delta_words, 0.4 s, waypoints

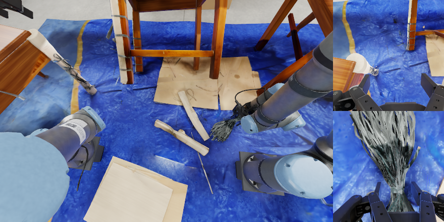R 387 796 255, -24 96 -11, -40 1 92, 55. L -485 245 445, 8 88 47, 99 -2 -14, 88. Camera 812, -5 92 38, 100 5 0

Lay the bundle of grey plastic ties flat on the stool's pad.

R right 0 tipaway 0 close 55
